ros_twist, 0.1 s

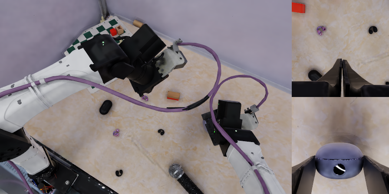R 435 -138 46, 52 -6 -85, -59 -75 -30, 65. L 377 108 221, 40 -32 -86, -60 -80 1, 0. Camera 142 -5 753, 35 19 -92, 49 -87 1

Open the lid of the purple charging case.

right_twist: {linear: {x: -0.026, y: 0.079, z: 0.040}, angular: {x: 0.25, y: -0.29, z: 0.54}}
right_gripper: {position: 0.023}
left_twist: {linear: {x: -0.082, y: -0.049, z: 0.026}, angular: {x: -0.14, y: -0.05, z: -0.74}}
left_gripper: {position: 0.000}
